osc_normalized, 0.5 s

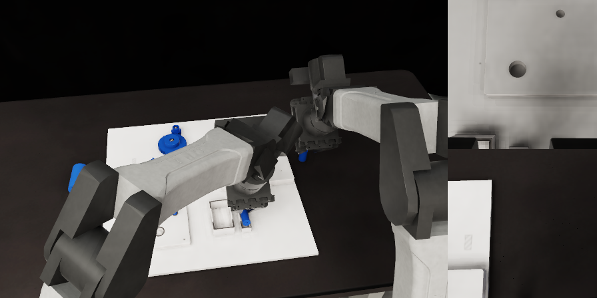R 488 -269 47, 62 -3 -79, -4 -100 0, 30. L 369 -112 34, 51 -1 -86, -2 -100 0, 11. Camera -121 10 706, 69 -12 -71, -16 -99 0

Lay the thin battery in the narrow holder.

[0.033, 0.000, -0.064, 0.002, 0.010, 0.000, 0.17, -0.013, 0.006, -0.017, -0.011, -0.115, -0.002, 1.00]
